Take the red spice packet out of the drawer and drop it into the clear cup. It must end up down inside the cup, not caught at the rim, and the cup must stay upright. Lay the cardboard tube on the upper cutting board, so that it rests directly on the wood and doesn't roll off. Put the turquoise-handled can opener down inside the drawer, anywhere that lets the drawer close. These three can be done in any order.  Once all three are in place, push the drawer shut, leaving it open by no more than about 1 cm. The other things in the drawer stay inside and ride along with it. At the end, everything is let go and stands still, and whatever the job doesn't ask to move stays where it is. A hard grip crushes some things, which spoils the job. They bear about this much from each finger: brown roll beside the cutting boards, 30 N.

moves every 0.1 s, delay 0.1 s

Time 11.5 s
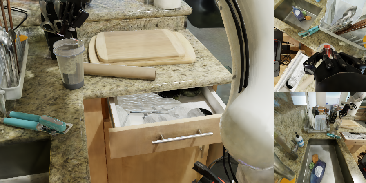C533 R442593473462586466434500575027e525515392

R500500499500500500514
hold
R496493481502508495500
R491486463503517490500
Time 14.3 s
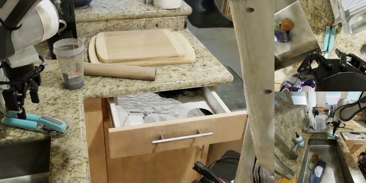C533 R426625415500600500518500598072e515502360

R504501497
R504501497
R502501498
hold
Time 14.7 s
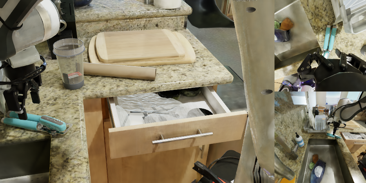C533 R427625414501600500518500598072e516502360

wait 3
R502512504
R505525507
R503535511
R500541515
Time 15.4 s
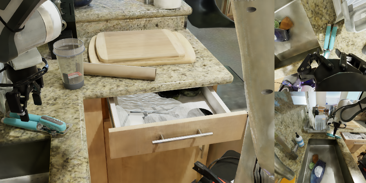C533 R428627414501600500518500598072e516502360

R497539515
R495535513e476519504
R494524510e481515501
R492515508
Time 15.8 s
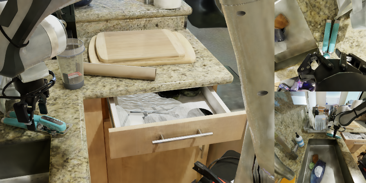C533 R430636416501600499518501598072e512505361

R491508506
R491505506
R491505507501500501460
R492505507501500501460
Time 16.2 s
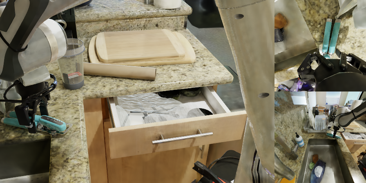C533 R430638416501600499518501598071e510506361

R493505507501500500460
R494505505501500500460
R496505502500500499460
R499504501500500499460
